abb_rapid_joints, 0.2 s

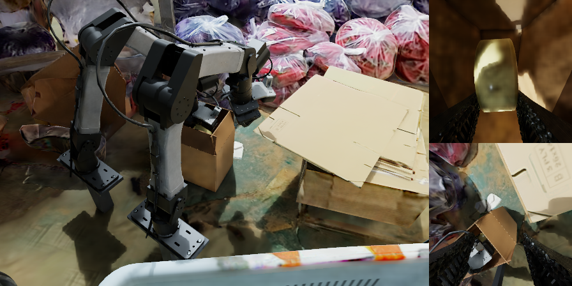R joints 3 97 75 -50 -7 34, 373 -119 310, 29 14 -95, -47 -84 -27, 80. L joints -19 113 68 -42 3 59, 327 37 184, 3 -7 -100, -98 -20 -1, 51. Camera -252 -512 929, 55 44 -71, 62 -79 0
T_ROB_R: MoveAbsJ [2.9,97.1,74.9,-50.2,-6.9,34.5], vmax, fine, tool0;
T_ROB_R: g_MoveTo 79.6;
T_ROB_L: MoveAbsJ [-18.9,112.9,67.5,-41.6,2.9,59.1], vmax, fine, tool0;
T_ROB_L: g_MoveTo 51.4;

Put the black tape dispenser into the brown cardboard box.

T_ROB_R: MoveAbsJ [4.9,104.1,82.1,-62.6,-2.3,37.1], vmax, fine, tool0;
T_ROB_R: g_MoveTo 79.9;
T_ROB_L: MoveAbsJ [-20.0,116.3,66.1,-40.3,-0.6,58.1], vmax, fine, tool0;
T_ROB_L: g_MoveTo 10.6;
